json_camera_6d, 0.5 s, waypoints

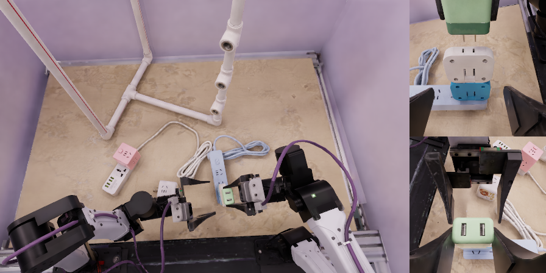R 62 157 707, -94 21 28, -17 -97 17, 41. L 13 180 784, 99 -15 8, 16 97 -18, 87. Camera 909, 0 -41 -91
{"right": {"position": [0.062, 0.157, 0.707], "rotation": [-0.311, -0.114, -0.943, -0.169, -0.970, 0.173], "gripper": 0.041}, "left": {"position": [0.013, 0.180, 0.784], "rotation": [0.047, -0.187, -0.981, 0.161, 0.971, -0.177], "gripper": 0.087}}

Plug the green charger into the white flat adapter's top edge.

{"right": {"position": [0.060, 0.157, 0.706], "rotation": [-0.288, -0.115, -0.951, -0.177, -0.969, 0.170], "gripper": 0.027}, "left": {"position": [0.042, 0.172, 0.786], "rotation": [0.028, -0.180, -0.983, 0.148, 0.974, -0.174], "gripper": 0.088}}
